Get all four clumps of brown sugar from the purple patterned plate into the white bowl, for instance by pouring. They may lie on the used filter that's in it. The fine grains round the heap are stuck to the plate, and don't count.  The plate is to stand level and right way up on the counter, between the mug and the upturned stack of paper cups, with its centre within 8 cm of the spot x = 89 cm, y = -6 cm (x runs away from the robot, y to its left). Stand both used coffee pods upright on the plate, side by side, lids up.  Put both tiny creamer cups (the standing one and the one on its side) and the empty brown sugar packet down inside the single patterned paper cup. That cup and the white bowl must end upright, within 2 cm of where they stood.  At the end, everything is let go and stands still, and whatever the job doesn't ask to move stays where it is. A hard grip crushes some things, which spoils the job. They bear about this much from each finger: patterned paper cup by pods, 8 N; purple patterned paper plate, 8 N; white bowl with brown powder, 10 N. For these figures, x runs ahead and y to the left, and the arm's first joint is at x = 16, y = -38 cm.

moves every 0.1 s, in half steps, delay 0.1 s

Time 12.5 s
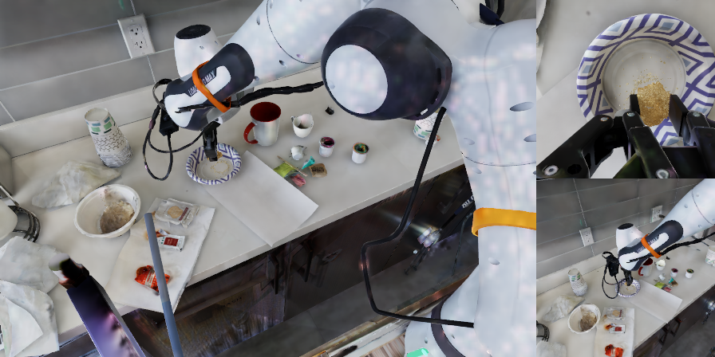C551 R461671410499600501487499599033e538548337

R389478422508436501490
R394484429510426501490
R401490441512422500490
R404496448512420500490
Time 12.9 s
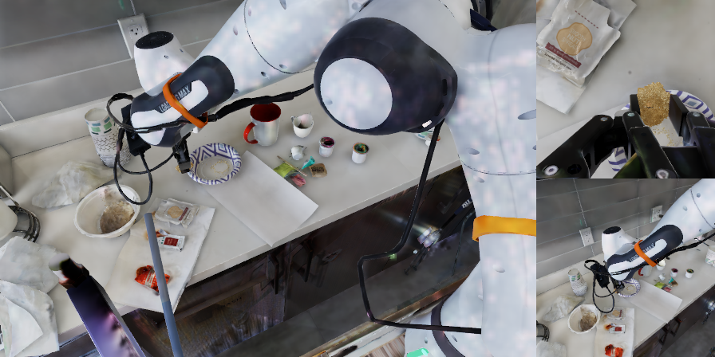C551 R444667395495600503459495591033e534548332

R405500454512418500490
R403504456512418502490
R399504455512418502490
R397504455512418502490
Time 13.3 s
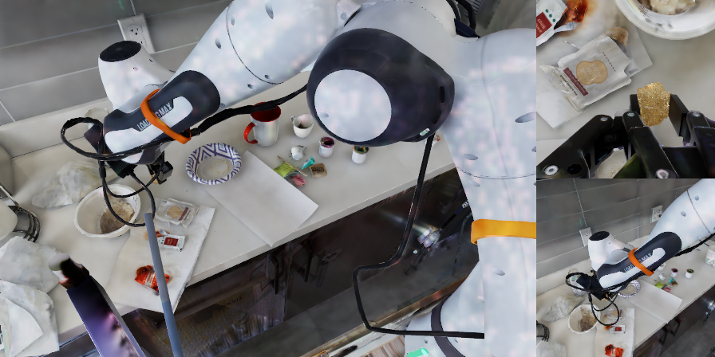C551 R432665386493600505431491572033e532549330

R390508450512418502490
R386512449513420504490
R388528450512426502490
R393544456512432502490
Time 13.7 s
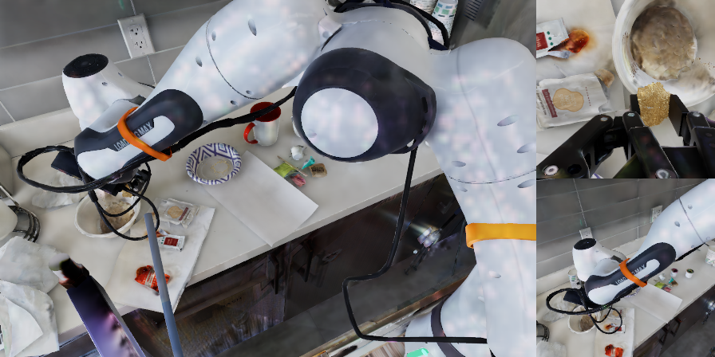C551 R415664374487599506407486534033e526555329

R418560475510448501490
R440568492508460501490
R463566509506474501490
R476558519506484501490
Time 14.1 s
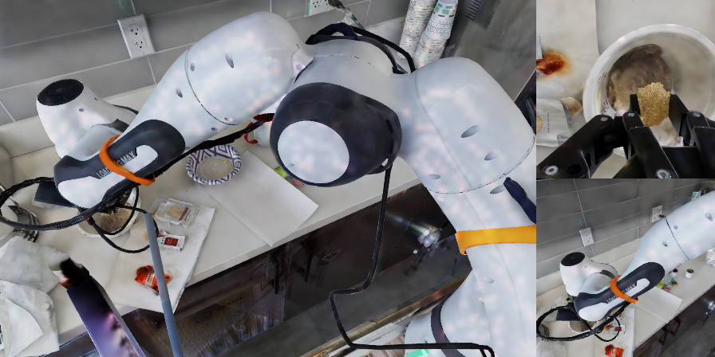C551 R405671366485599505402484510033e521563328

R483546520506490501490
R487536520504492501490
R488522518504494501490
R490514517504496501490
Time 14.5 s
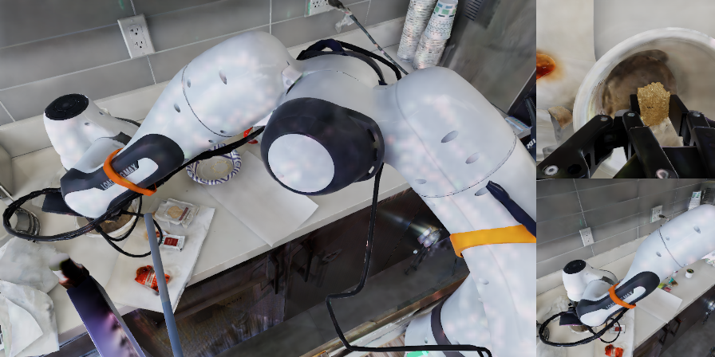C551 R404678366484599505401484506033e519567329

R490508517504496499490
R492506517504496499490
R492506517504496499490
R494508517504496499490
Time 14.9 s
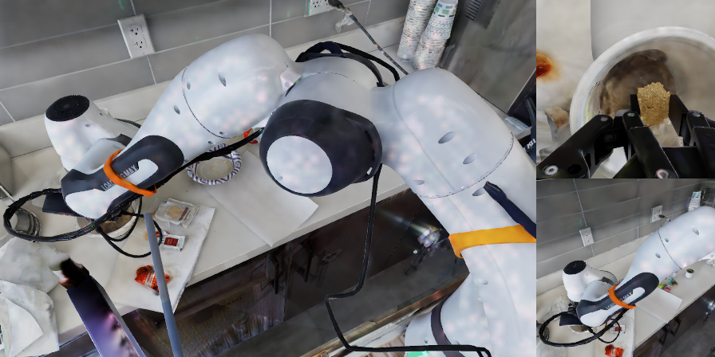C551 R403678366484599505402484506033e518568329

R496508515504496499518
R497506510502498500518
R499502504500498500518
R500500500500500500513
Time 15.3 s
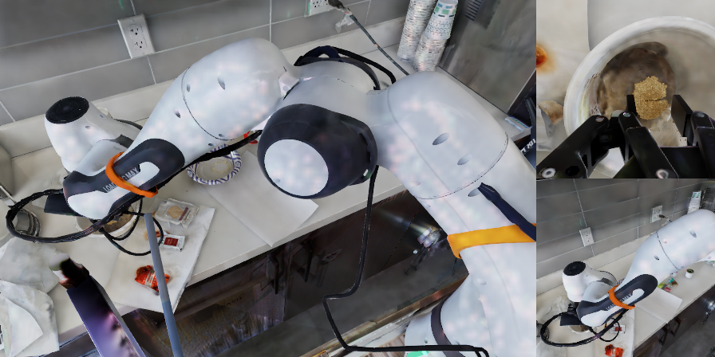C551 R403679368484598507401484504039e518570330

hold
R502498498
R502498498
R504498497
R504498499
R504498499
R504498499
R504498499
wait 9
R502482500
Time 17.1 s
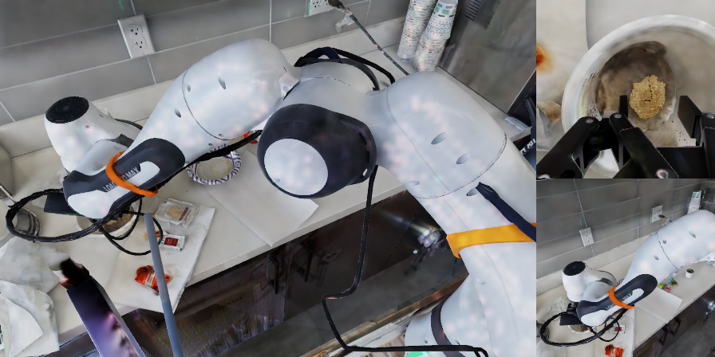C551 R402680369484598507401483504051e518570330

R502466500502498502500
R521430503504494499473
R539402507506488499473
R571408515515472488476
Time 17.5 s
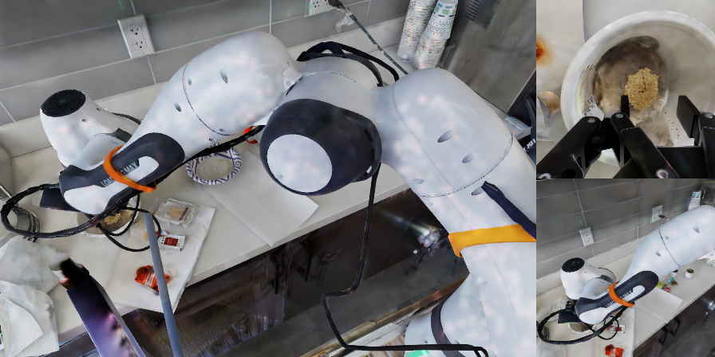C551 R402674369483598508402483503044e519567330

R595426519521456477485
R605458518524444469495
R603480516526440466500
R595494518528438466500
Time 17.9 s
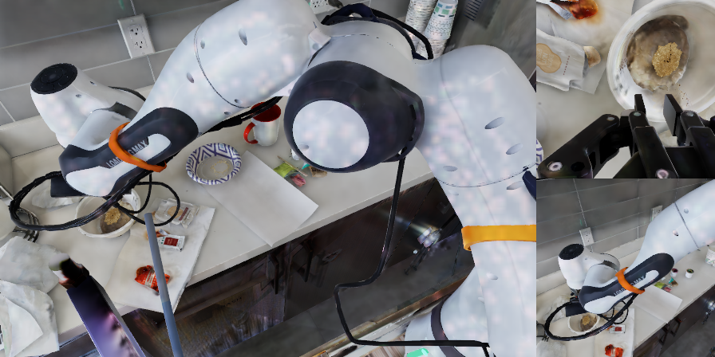C551 R413662373491598516402494483024e525556328

R587498517528436466500
R581498515528436466500
R577496514528434466500
R575494514528434466500
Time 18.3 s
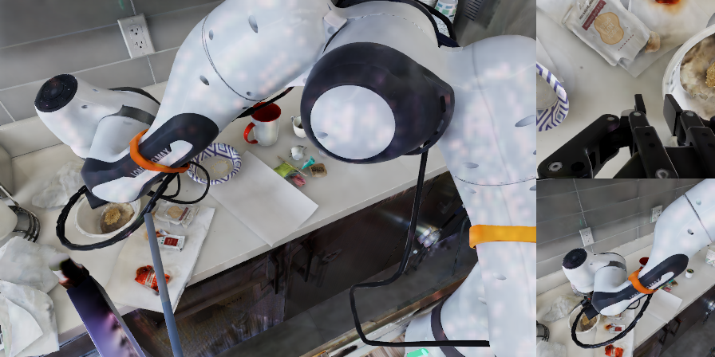C551 R424662377500596527410512459024e528551326

R572494513528434466500
R572496513528434466500
R570496511528434466500
R568498511526434466500
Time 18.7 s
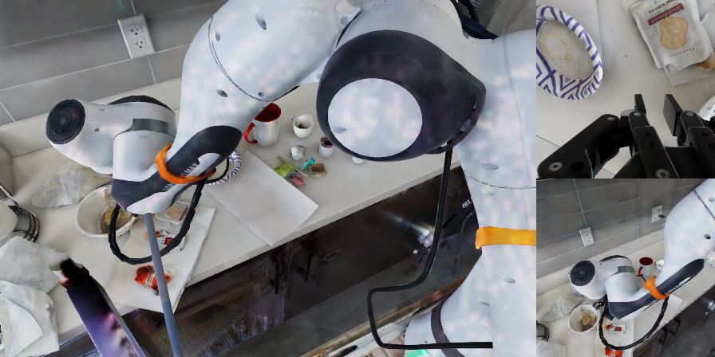C551 R436662381507589545433538436024e531545323

R566500509524432469500
R566506509524432469500
R570510509524432469500
R576518508522432467500
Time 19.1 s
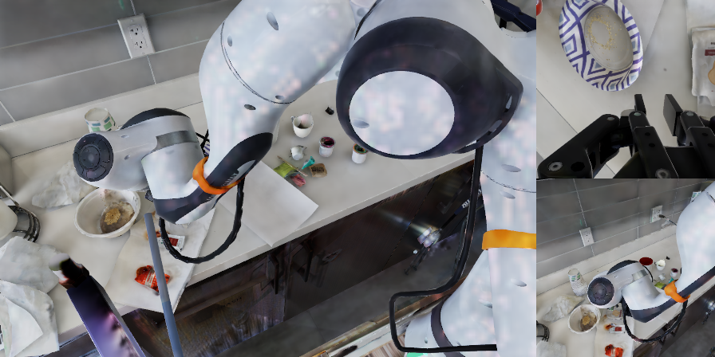C551 R446662385506580560463558428024e534541320

R580526507522432467500
R577544504516442472500
R573560502511454478500
R552558495504470487500
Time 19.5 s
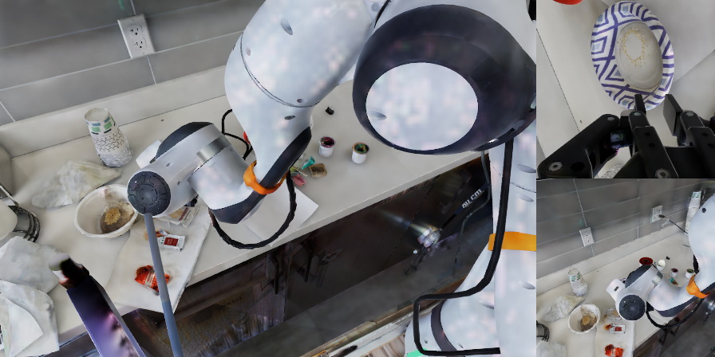C551 R458666389499570572495572430024e537538318

R531550490499482494500
R508534485496490499500
R492522485494492501500
R486518486494494501500
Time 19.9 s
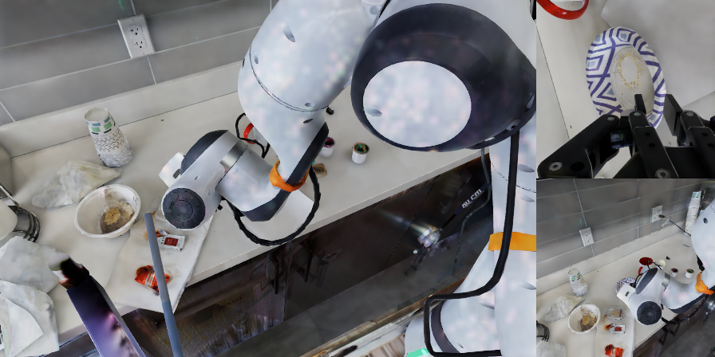C551 R466672390497568573504573432024e537538319

R486516486494494501500
R486516488494494501500
R486516488494494501500
R489514491496496501500
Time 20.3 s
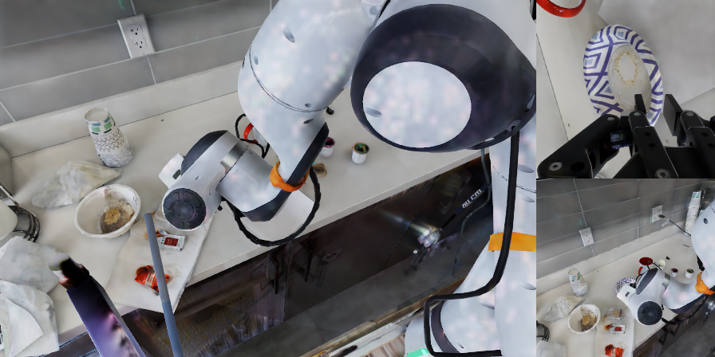C551 R465672390496568573504573432024e537538319

R491512495
R494508499
R494504501
R494500503
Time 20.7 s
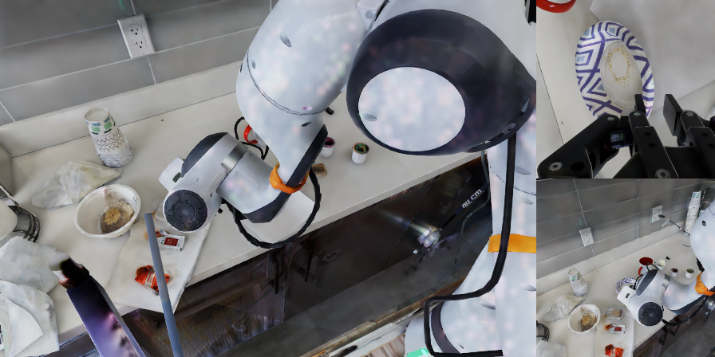C551 R465674388495570571505572430024e537538319

R495498505
R497500504
R498500502
hold
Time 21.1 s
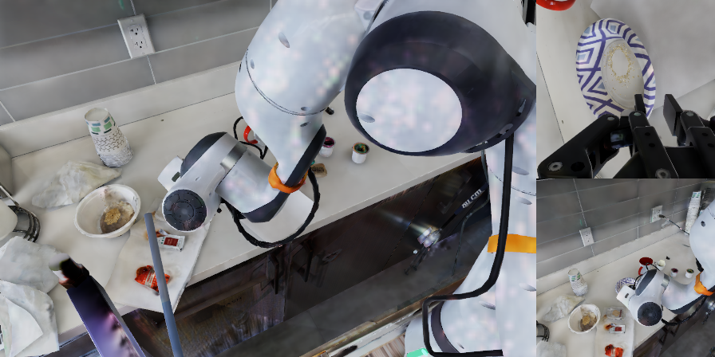C551 R464674389495570572505572431024e536538319

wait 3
R499504504
R497508510
R496514517
R497518521
R497522521
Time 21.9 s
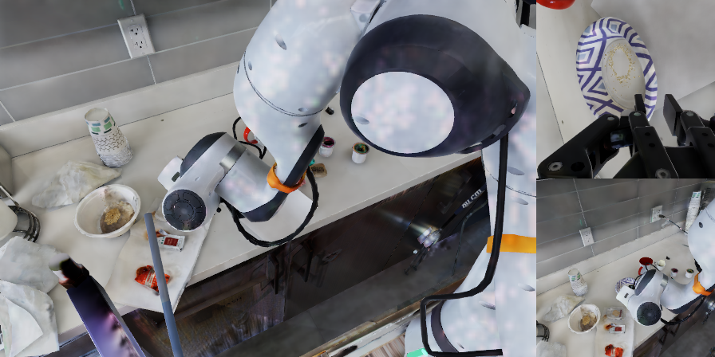C551 R464675390495569572505572431024e535539319

R497522523
R497522523
R497522523
R497522523
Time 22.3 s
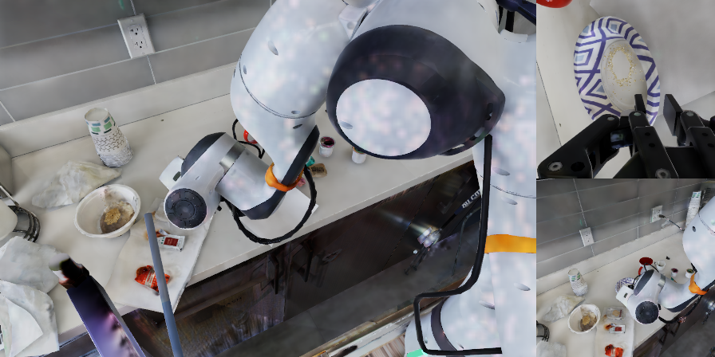C551 R463677392495569572506572431024e534541320

R497522523
R497522523
R497522523
R497520521
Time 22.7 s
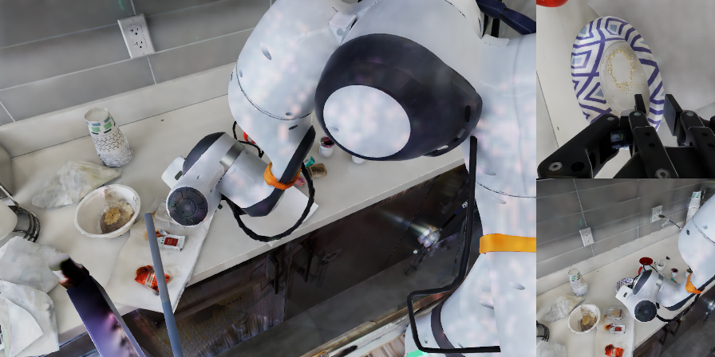C551 R463680395495569572506572431024e532544322

R498520518
R498514514498500502490
R499510508498500502490
R499504506498502502492
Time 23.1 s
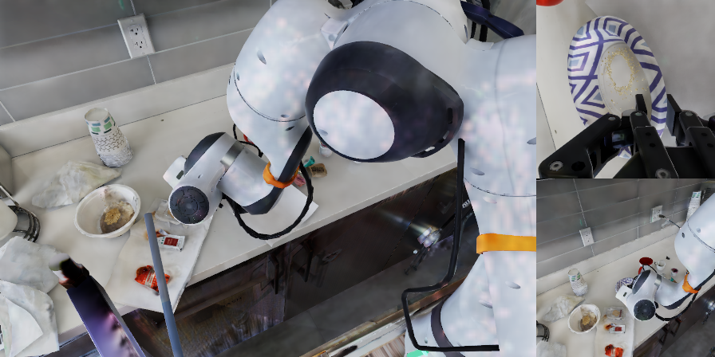C551 R463683398495569572506572431019e531546324

hold
hold
hold
hold
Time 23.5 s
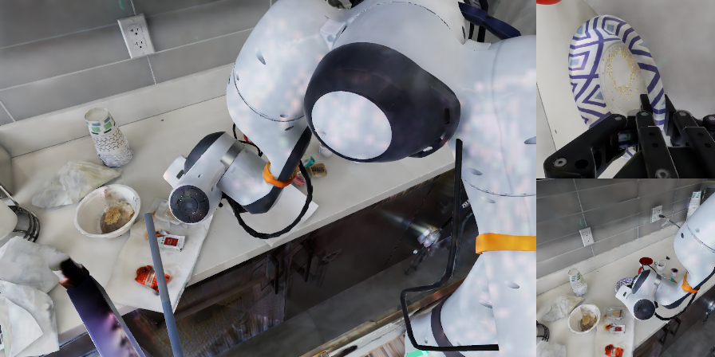C551 R463683398495569572506572431014e531546324

hold
hold
hold
R498502498504500501500
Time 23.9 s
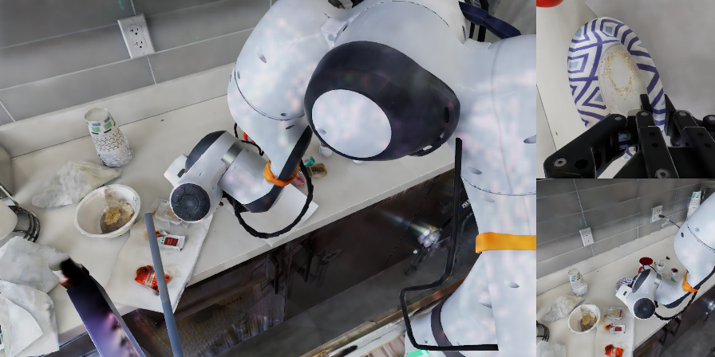C551 R463683399495570572505572431014e531546325

R498502502508500501500
R499502504512500500500
R499500508516500500500
R499496508518500500500
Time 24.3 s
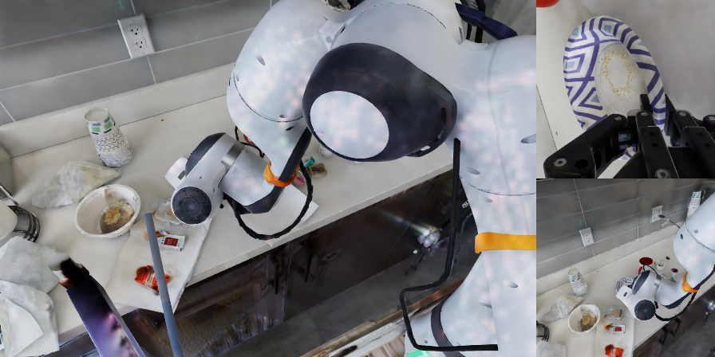C551 R463684399494569573504573432014e530547325

R497496508520500499500
R497490508516498500500
R497486508512498498500
R499480510508498499500
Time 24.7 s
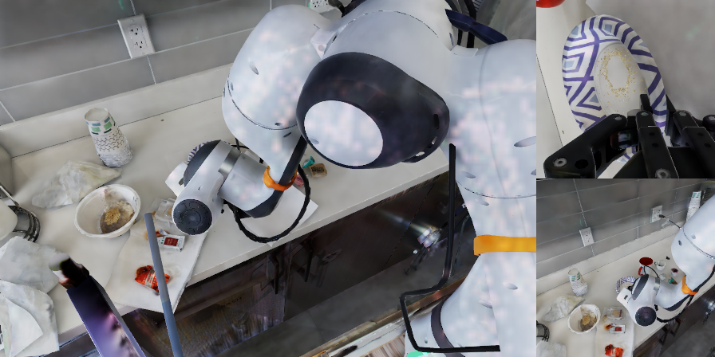C551 R463684399494565576504576436014e529548324

R500476512508500499500
R502462516508500499500
R503450520508500497500
R504446518506500497500
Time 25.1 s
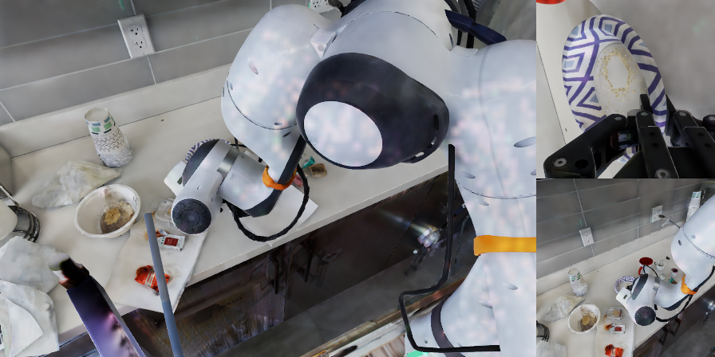C551 R462683400493564577503577436014e529548324

R508446515505500495500
R512456511503500496500
R515468506503500496500
R518476502503500494500
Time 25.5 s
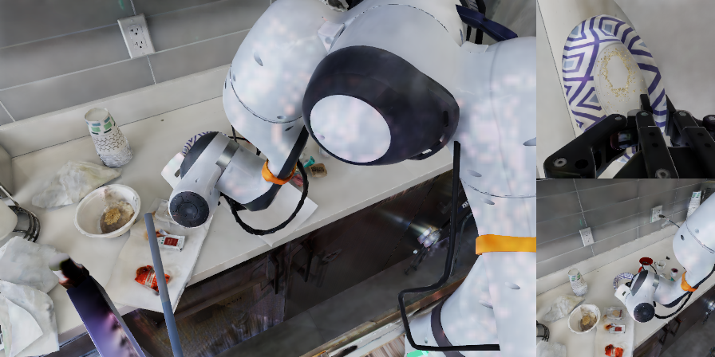C551 R460679402492562578503578438014e530547324

R518480500501500494500
R518482500501500494500
R518480500
R518482498
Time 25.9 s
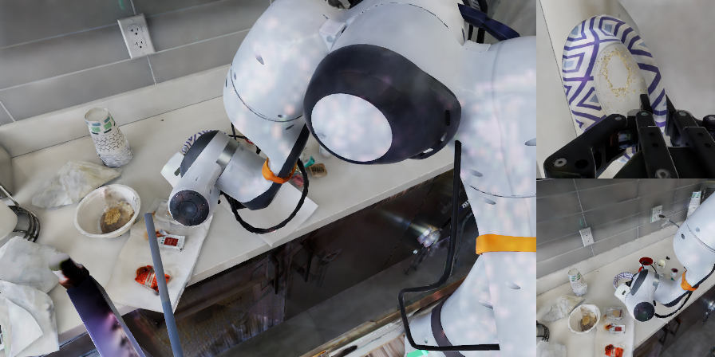C551 R460678403493562578504578438014e530546324

R516486496
R509490495
R505496495
hold
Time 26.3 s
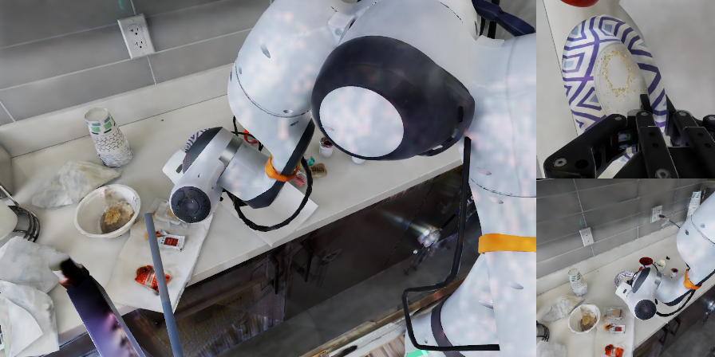C551 R463676403494562578505578438014e532544323

hold
R496502501
R496502503
R496502503
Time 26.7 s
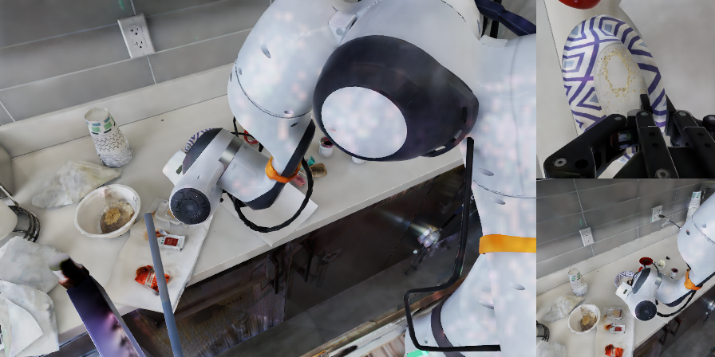C551 R463676402494562578505578438014e532544322

R496502503
R496502503
R496502503
R496502503
R496502503
R491496505
R485490510
R457492528496492501500
R431498546492486499500
R413512558488478498500
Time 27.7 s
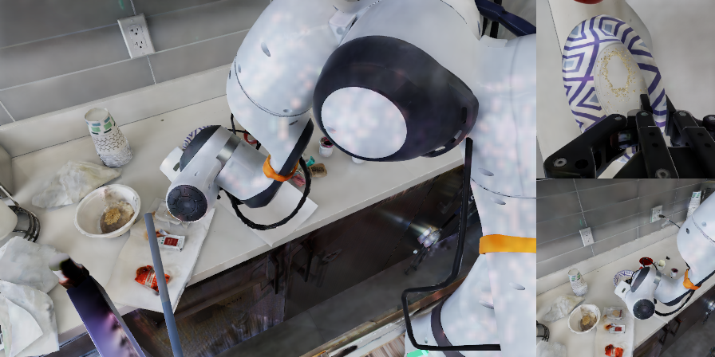C551 R461674403494562579505579439014e532544322

R404530569483474496500
R415546562484476498500
R428556552486480498500
R446556531488486500500
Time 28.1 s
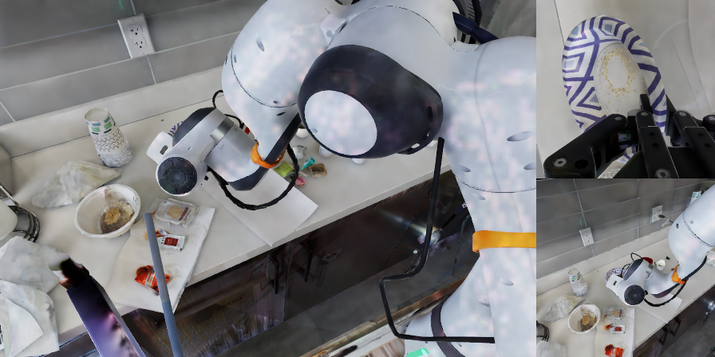C551 R450674412487566574513575435014e530549328

R458552518490488499500
R469546508492492501500
R478542503494492501500
R484538502494494501500
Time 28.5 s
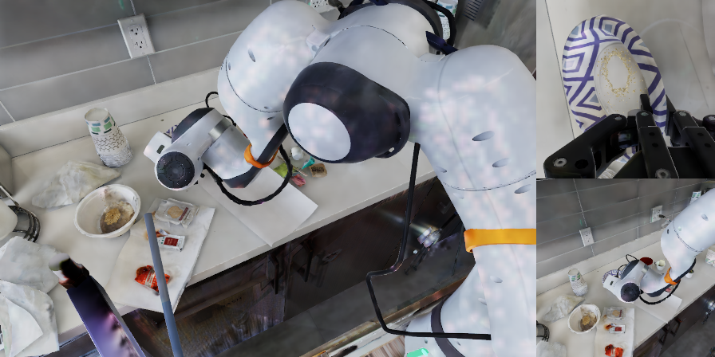C551 R445679415485568572516573434014e527555331

R486534502494494503500
R488526502494494503500
R488520504494496503500
R490516503496496503500
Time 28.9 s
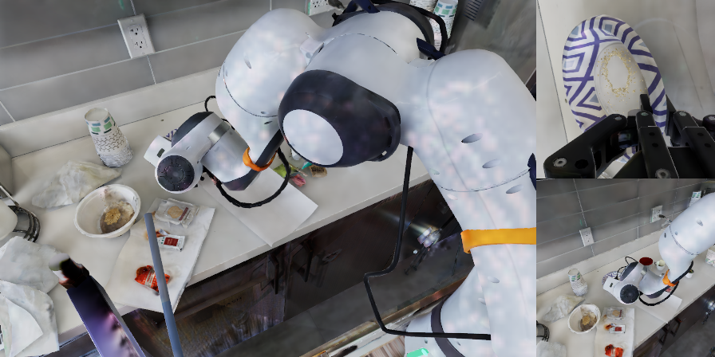C551 R445682415485568571517573434014e526558332

R490514503496496503500
R492514501496496503500
R492514501496496503500
R492512503496496503500
R494508503
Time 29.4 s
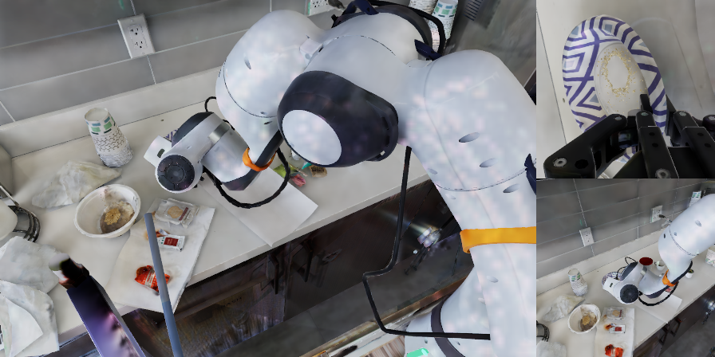C551 R444683415484569570516572433014e526558333

R496502503500496500510
R496496501500498500510
R498494498500498500508
R499496496
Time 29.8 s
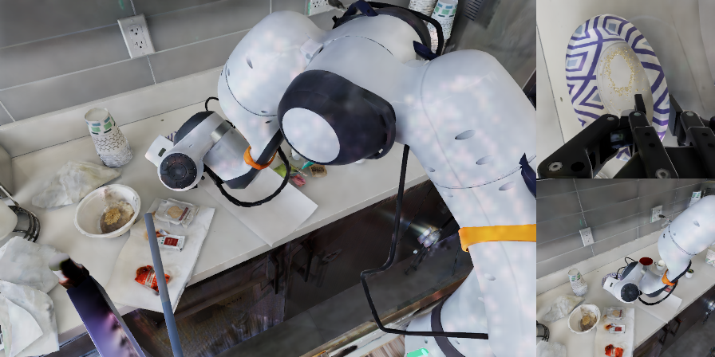C551 R443684416482570570517572432025e526559334

R501498496
R504498497
R504498497
R504498497
R504498497
R504498497
R504498497
R504498497
R504498497
R504498497
R504498497
R505490491
R506482485
R507472479
R509464475
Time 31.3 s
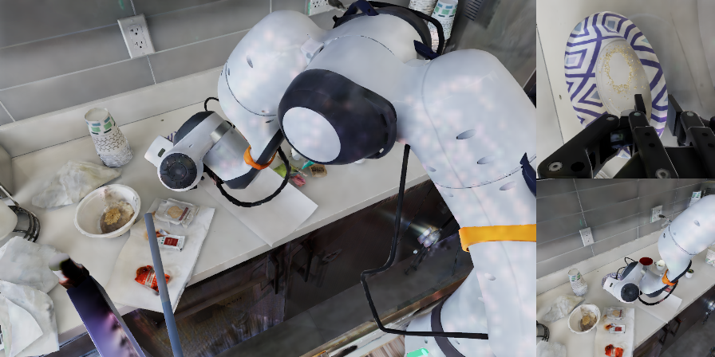C551 R443684415482570569517571432025e527559334

R512460472500498500500
R514458472
R520454471
R524452471500498500500
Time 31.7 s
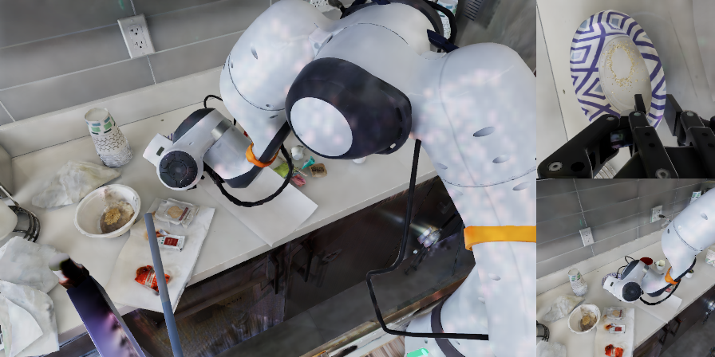C551 R444680412481570569518571432025e529554332

R551430471496498501528
R575408470494498499528
R611394485486510502526
R639388498478522505517
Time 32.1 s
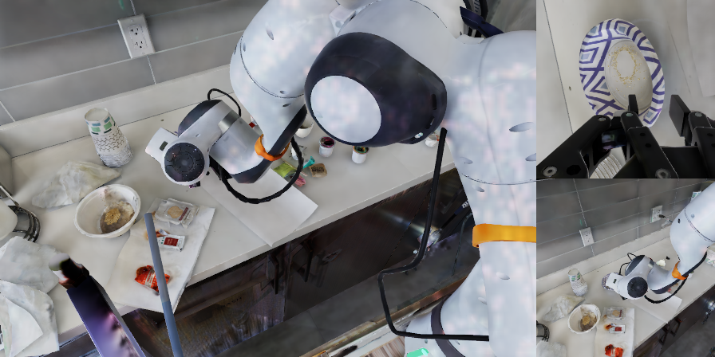C551 R448672408480571567519570431040e534547330

R664406506471538510508
R677424509469546512500
R684450506470554516500
R684470504470560518500
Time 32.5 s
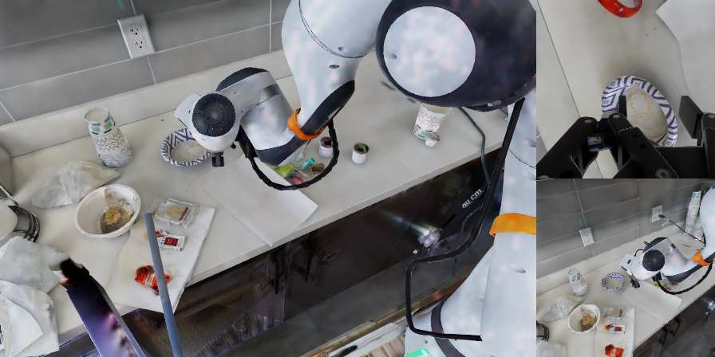C551 R466659411486577562506563423053e547535327

R682482502471566522500
R678490504471570526500
R672490507475572528500
R669490508480574529500
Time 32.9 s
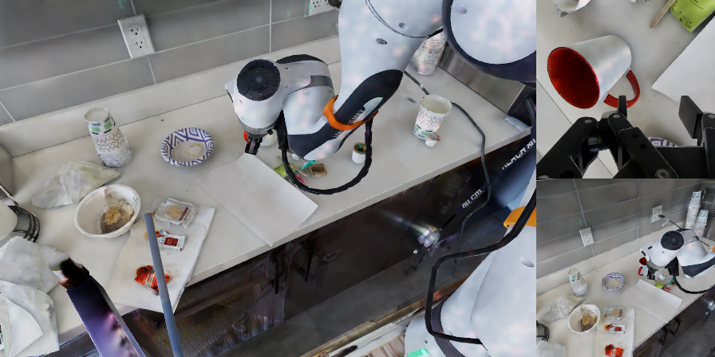C551 R493657414496585553475550417053e560528325

R663490508484576528500
R658490507486578530500
R654490508488578530500
R651492510492578529500
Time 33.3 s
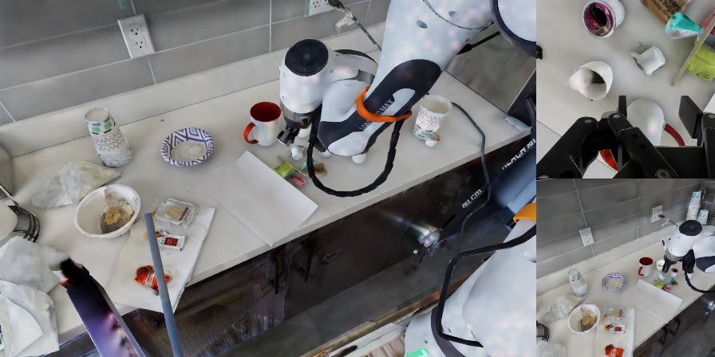C551 R518657417503589545441538428053e569524322

R651492510494580529500
R651492512496580529500
R653492514500580528500
R655492515502578528500
